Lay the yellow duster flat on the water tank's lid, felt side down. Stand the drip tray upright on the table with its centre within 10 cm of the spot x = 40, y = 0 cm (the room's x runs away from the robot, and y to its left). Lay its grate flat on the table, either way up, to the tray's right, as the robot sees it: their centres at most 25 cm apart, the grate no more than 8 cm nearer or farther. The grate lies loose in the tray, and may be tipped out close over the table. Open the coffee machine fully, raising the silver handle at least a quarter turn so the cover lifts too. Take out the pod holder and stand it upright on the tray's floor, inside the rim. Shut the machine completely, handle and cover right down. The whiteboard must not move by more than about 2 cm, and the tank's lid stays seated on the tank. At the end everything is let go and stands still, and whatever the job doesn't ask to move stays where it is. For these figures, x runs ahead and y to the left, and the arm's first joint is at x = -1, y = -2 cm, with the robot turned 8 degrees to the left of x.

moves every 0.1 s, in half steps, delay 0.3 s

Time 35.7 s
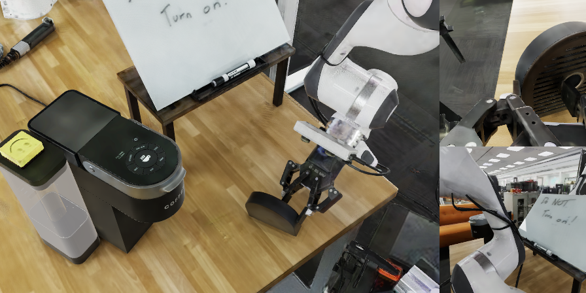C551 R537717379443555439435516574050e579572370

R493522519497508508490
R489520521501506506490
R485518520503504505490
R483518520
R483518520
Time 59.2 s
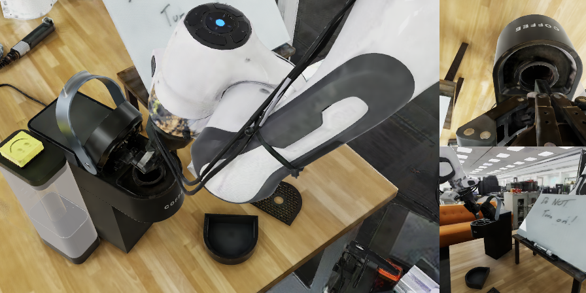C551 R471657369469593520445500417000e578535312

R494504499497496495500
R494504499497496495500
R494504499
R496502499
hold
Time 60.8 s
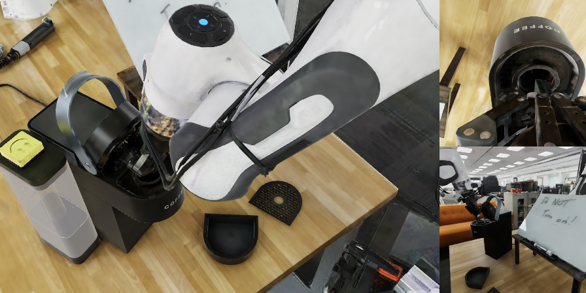C551 R470660369472595517446500416000e573536311

R488518514505502505500
R490516513505502505500
R492516513
R492518513
R492514513
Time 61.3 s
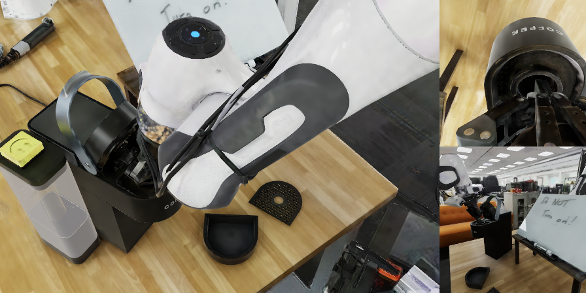C551 R468665369473595517446500416000e567538311

R494510515
R496504516
R496500514
R496498514
R496498514
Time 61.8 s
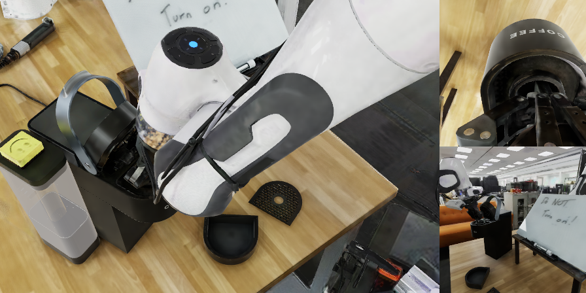C551 R468668369473595517446500416000e565539311

R498500512
R501500506
hold
hold
R503500496
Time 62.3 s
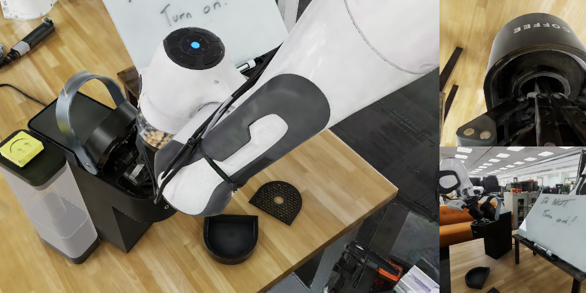C551 R467668371472594519445500416000e564539311

R503500496
R504500499
R504500499
R504500499
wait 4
R500498498498500500540
R500498498498500500540
R500498498498500500540
R500498498498500500534
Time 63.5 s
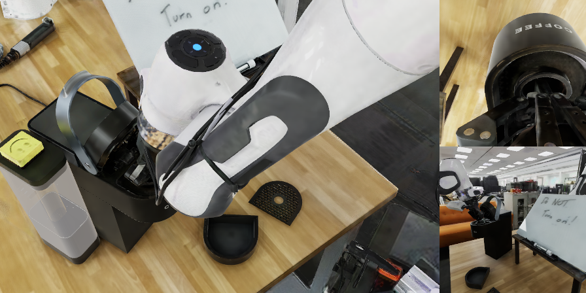C551 R467668371471594519445501416000e564539311

R500498498498500500533
R500498498500500500533
R500498498500500500533
R500498498500500500533
R500498498500500500533
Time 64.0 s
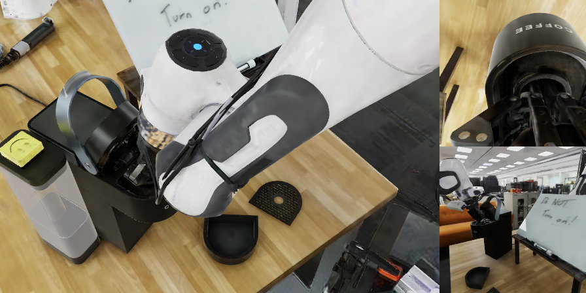C551 R467668371471594519445500416012e564539311

R500498498500500500533
R500498498500500500533
R500498498500500500533
R500478498500500500533
R503460496500500498533
R507440495500500498533
R513426492498502498533
R520424489498502500533
R526430488498502500533
R540440478498502498533
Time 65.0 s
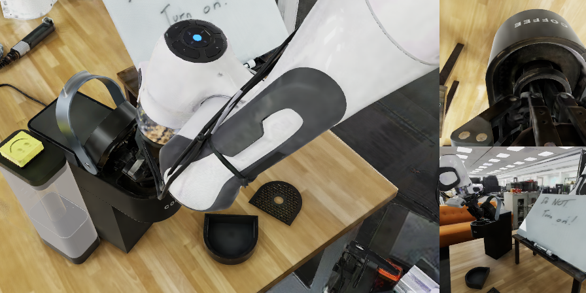C551 R467663371471594519446501416012e568538311

R555450468498504498533
R578470482498508498533
R596484496500512498533
R606496510500514498533
R586500509500512498533
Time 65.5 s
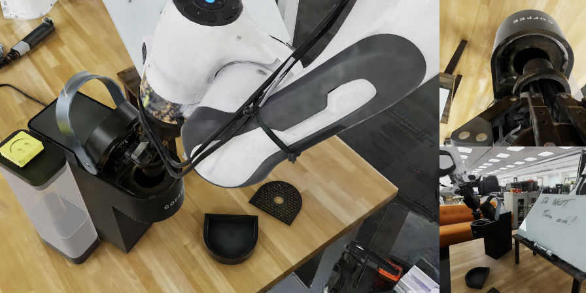C551 R472650368471594519447500415012e583535311

R584500507498512498533
R586500509500514498533
R595500513500516498533
R579500510500512500533
R580512508500514500533
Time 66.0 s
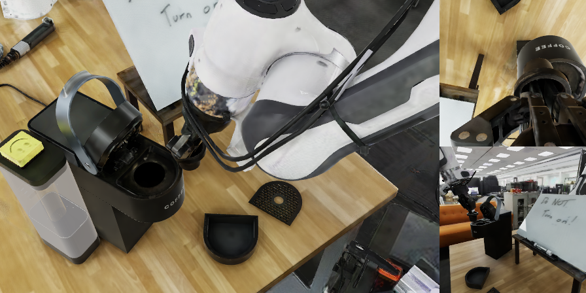C551 R487649370472594520442500419012e598534310

R580524508500514500533
R569528509500514498533
R549550508500512500533
R527568506502512500533
R515576506502510500533
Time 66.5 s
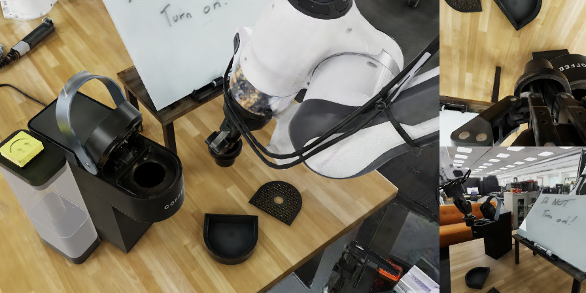C551 R503651373474594522436500423012e607535307

R503592509502510500533
R492602511502510498533
R486612514502508498533
R486596514502506498533
R484598514503508496533
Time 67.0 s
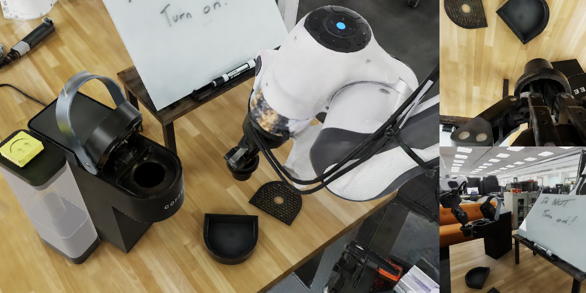C551 R508661372474594522432499427012e604535307

R484602514502508498533
R479606515502508498533
R479614517500514498533
R479620519500520498533
R479608521502520498533e294570497
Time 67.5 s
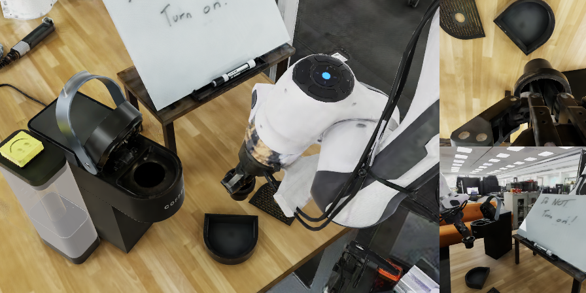C551 R508677371475594524430500429012e584535313

R478610523505524497533
R480612527507532495533
R486598528507530497533
R488600528507538497533
R488600524506542499533
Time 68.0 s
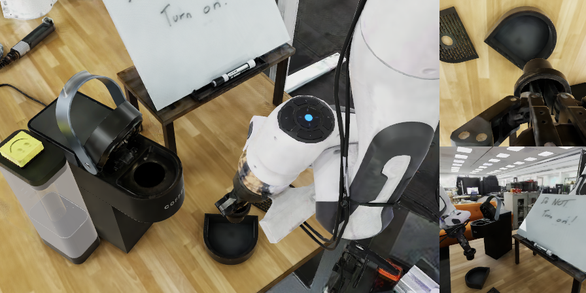C551 R506694370478595524421497438012e559542317

R486582522506534499533
R485578518506528501533
R487570518504524501533
R487566516504522501533
R489554517504516501533
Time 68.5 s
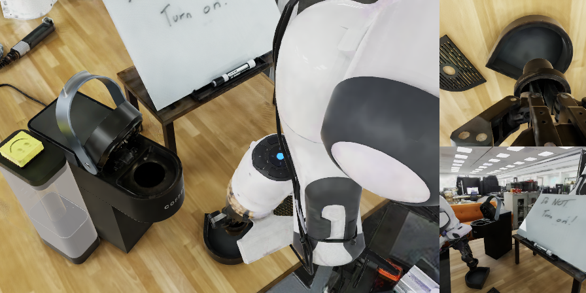C551 R506709371486595529410500457012e538555313

R489548517504512503533
R490542515504508503533
R490538515504504503533
R490538513504504503533
R492536513502502502533
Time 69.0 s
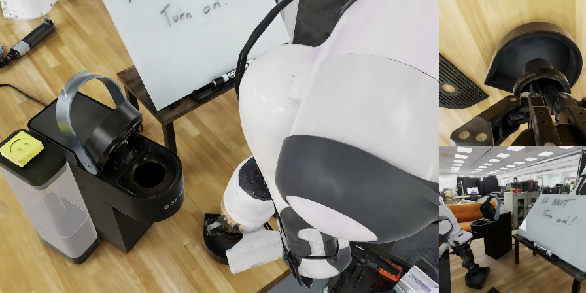C551 R506717372490595531406501467012e530563311

R492536513502502502533
R492536513502502502533
R492530513501504504533
R492524513501504504533
R492520511502502502533
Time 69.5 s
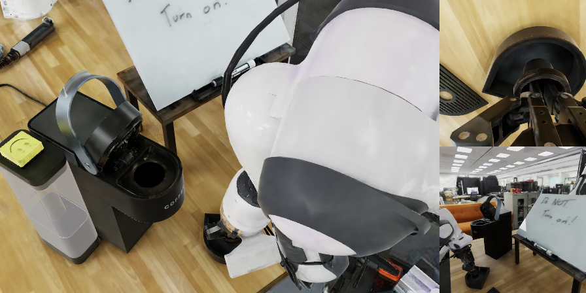C551 R506721372491594531405501467012e527566311

R492516511502502502533
R492516511502502502533
R492516511502502502533
R495514509502502502533
R497512508502502502533
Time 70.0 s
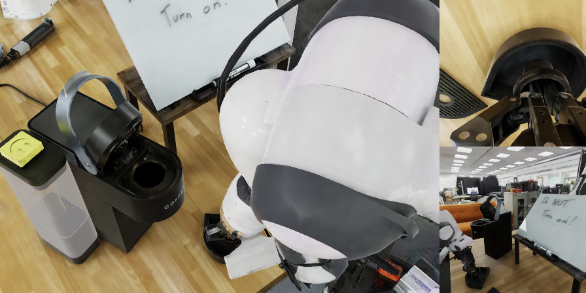C551 R506722372490594532405501468012e525569312

R497508504502500500533
R498502502500500500533
R500498500500500500533e503496505
R500498498500500500533
R502498498500500500533
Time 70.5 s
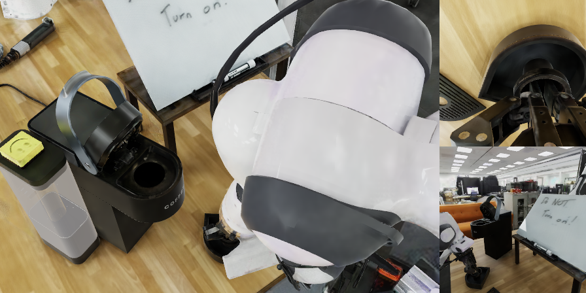C551 R505724374489594533405500469012e523572312

R503498496500498498533
R503498496498496498533
R505498497498498498533
R505498497498498498533
R505498497498500498533
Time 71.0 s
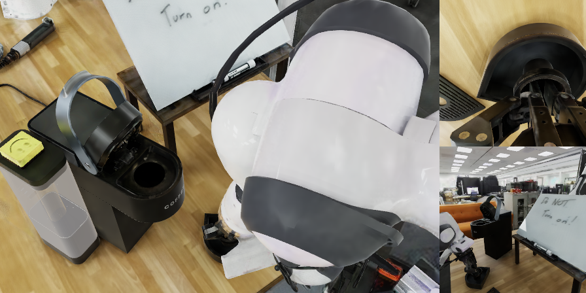C551 R504724374489594533405500470012e523572312

R505498497500500498533
R505498497500500498533
R505498497500502498533
R505498497500502500533
R505498497500502500488
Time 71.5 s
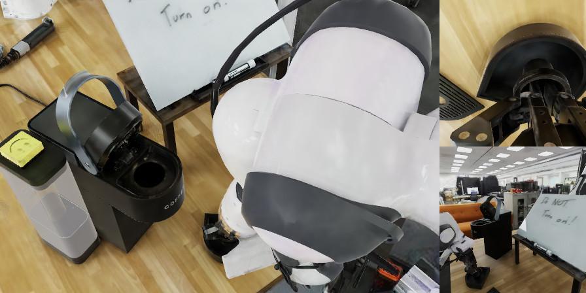C551 R504724374489594533405500468012e523571312

R505498497500500498488
R505498497500500498488
R505498497
R502498498
R502498498500500500489
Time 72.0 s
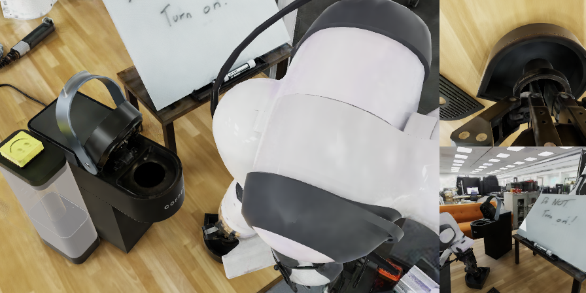C551 R504724374489594533405500469012e523571312

R496496501
R493494505
R493494505
R500500500500500500500
R500500500
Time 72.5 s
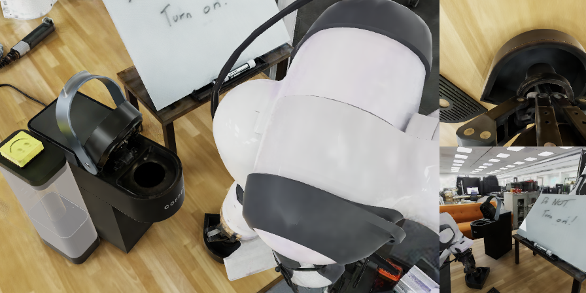C551 R506725373490594532405501469000e523571312

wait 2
R506464489
R507426479500496500500
R509386479498484498500
R509360481497474495500
R508344487495464495500
R509338493493458495500
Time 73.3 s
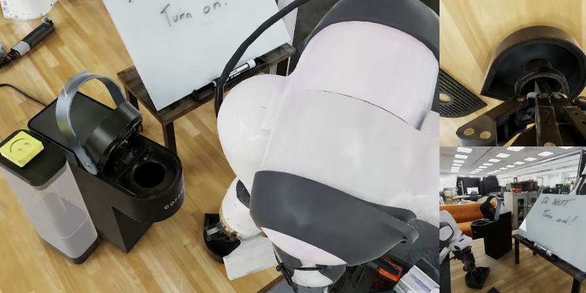C551 R505721372490594533405501467000e527567311

R506336499493456495500
R502338500490456497500
R495338507490460497500
R488338512488464498500
R482336526488468498500
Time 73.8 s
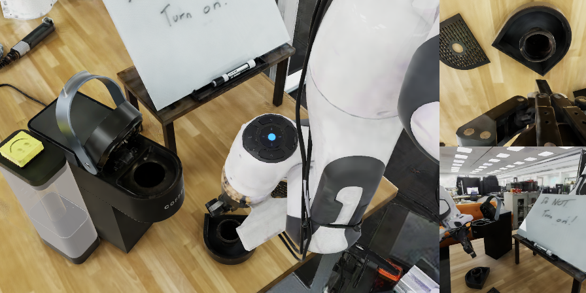C551 R506695374489595530415507447000e554545312

R478334541490474498500
R472336552490478498500
R469340558490482498500e603512528
R464346561490482497500
R462350563493484495500
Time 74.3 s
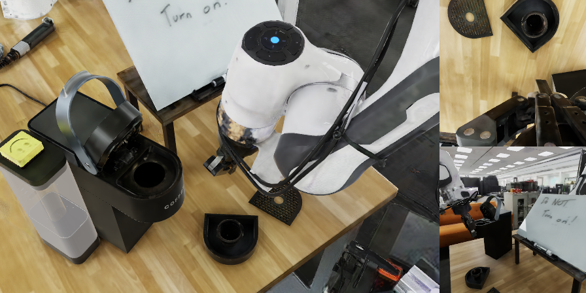C551 R503667377487597521428505430000e592535318

R457354566493484493500
R455358568495486493500
R445368568497488491500
R437376567499490492500
R423392567502492490500
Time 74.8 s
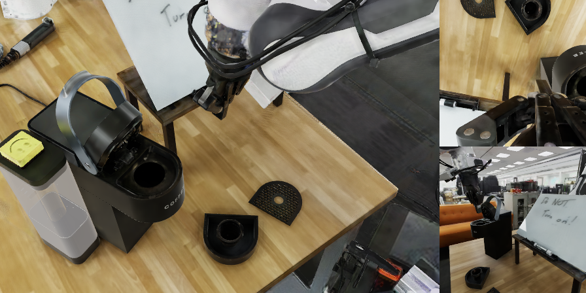C551 R499642383487598512437501423000e606538322

R411404567504494488500
R399422563508496487500
R393434563512498488500
R406448558516500486500
R404458556521500485500
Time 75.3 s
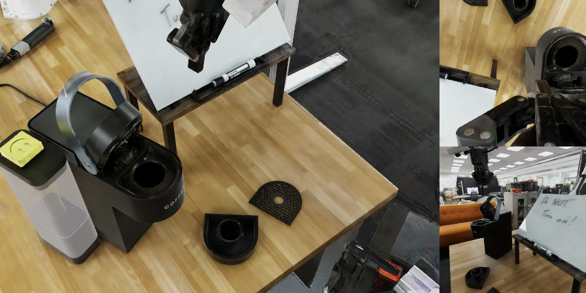C551 R489620389486599500445492417000e597537323

R401466552521502485500
R403472552520502487500e325548451
R399482551518504487500e337560471
R396492547516504486500
R392496544514504488500
